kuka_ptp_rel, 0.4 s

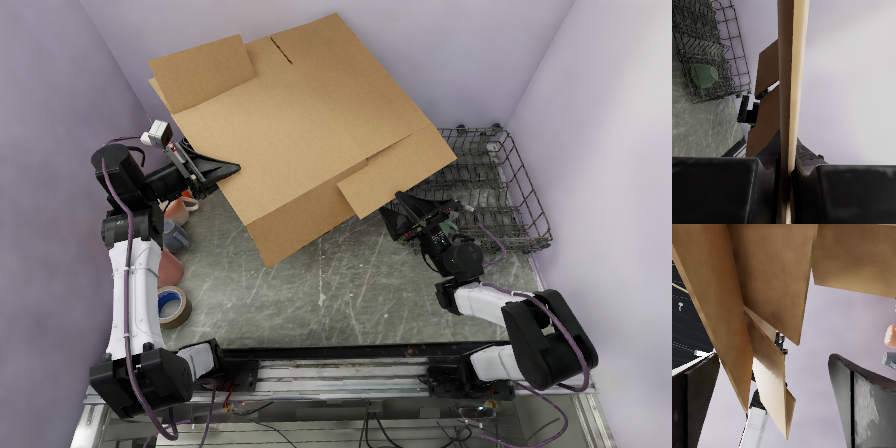R joints 22 79 22 79 -12 98, 314 -105 300, 76 53 36, 26 26 -93, 90. L joints 17 66 70 -9 65 -70, 302 222 419, 66 -75 -2, -18 -19 97, 3. Camera -178 9 956, 55 2 -83, 3 -100 0

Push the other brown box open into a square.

R: PTP_REL {A1 1.26, A2 4.80, A3 8.89, A4 -3.64, A5 1.50, A6 -0.68}
R: GRIP(91.6)
L: PTP_REL {A1 0.00, A2 0.00, A3 0.05, A4 0.00, A5 0.00, A6 0.00}
L: GRIP(0.0)
